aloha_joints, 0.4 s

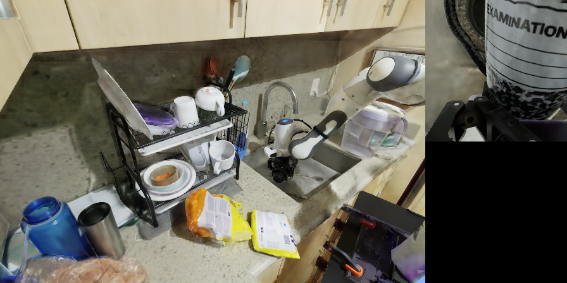R joints -55 59 27 -103 -59 145 -81, 524 -276 -112, -6 -9 -99, -100 -5 6, 74. Camera 225 609 630, 57 -64 -51, -75 -66 -1
[-0.958, 1.028, 0.476, -1.798, -1.024, 2.538, -1.405, 0.84]

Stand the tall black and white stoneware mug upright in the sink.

[-0.795, 0.947, 0.280, -1.801, -1.261, 2.554, -1.081, 0.38]
